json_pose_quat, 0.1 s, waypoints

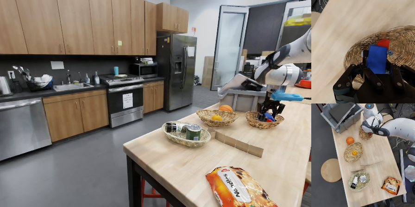R 488 -483 41, 0 0 -100, 53 85 0, 57. Camera 66 493 403, 84 -44 -32, -46 -89 1
{"arm": {"position": [0.488, -0.483, 0.041], "rotation": [0.001, -0.274, -0.962, -0.001], "gripper": 0.057}}

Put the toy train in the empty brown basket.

{"arm": {"rotation": [0.001, -0.273, -0.962, -0.001], "gripper": 0.018}}
